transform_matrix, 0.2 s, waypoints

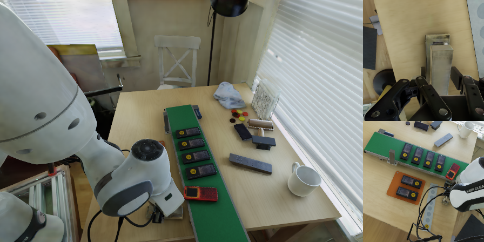R 364 -109 30, 0 0 -100, 57 83 0, 46. Camera 303 -359 679, 38 63 -68, 85 -53 -2
matrix: -0.825 0.565 0.003 0.364 0.565 0.825 -0.004 -0.109 -0.005 -0.001 -1.000 0.030; gripper: 0.046

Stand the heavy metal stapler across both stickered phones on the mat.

matrix: -0.830 0.558 0.003 0.363 0.558 0.830 -0.002 -0.109 -0.003 0.000 -1.000 0.030; gripper: 0.015
